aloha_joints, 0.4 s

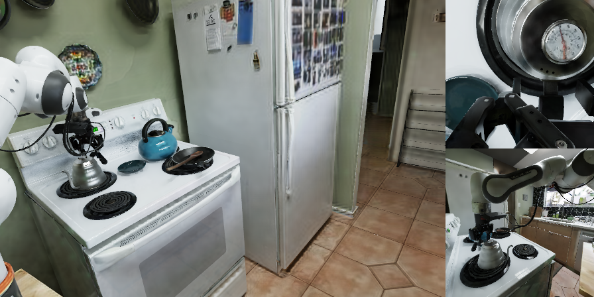R joints 28 53 22 -65 -22 118 27, 583 515 114, 4 1 -100, -40 92 -1, 64. Camera -78 -605 555, 78 51 -37, 52 -85 -8
[0.485, 0.922, 0.392, -1.130, -0.385, 2.058, 0.474, 0.72]

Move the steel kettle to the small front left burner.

[0.488, 0.950, 0.386, -1.121, -0.391, 2.104, 0.478, 0.72]
